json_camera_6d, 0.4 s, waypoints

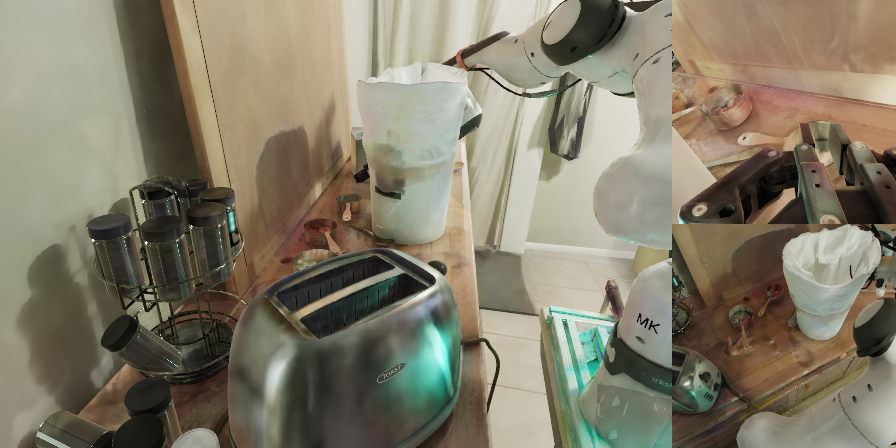R 64 -119 1056, -81 53 -25, -33 -7 94, 18. Camera 426, -2 -90 -43
{"arm": {"position": [0.064, -0.119, 1.056], "rotation": [-0.479, -0.846, -0.235, -0.335, -0.072, 0.940], "gripper": 0.018}}

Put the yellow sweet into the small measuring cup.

{"arm": {"position": [0.110, -0.143, 1.066], "rotation": [-0.552, -0.673, -0.493, -0.444, -0.264, 0.856], "gripper": 0.049}}
